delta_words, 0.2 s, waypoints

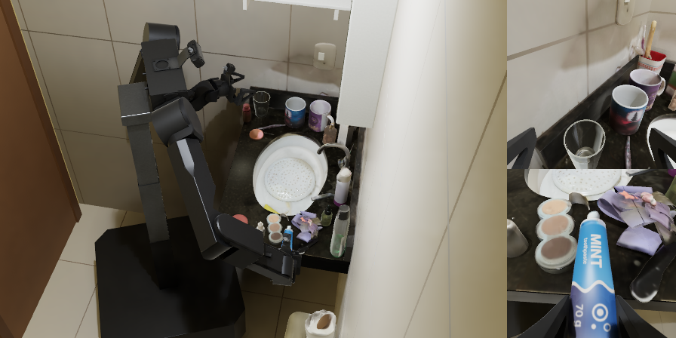R 107 1730 1161, 10 53 84, 99 0 -12, 37. L -23 1565 1800, 88 20 44, 45 0 -89, 95. Base. Camera 1755, 0 75 66, 100 0 0

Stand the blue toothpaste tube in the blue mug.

R left 2 up 17 near 6 tipnear 3 tipright 1 close 11 L right 0 tipaway 0 close 1 B500500500
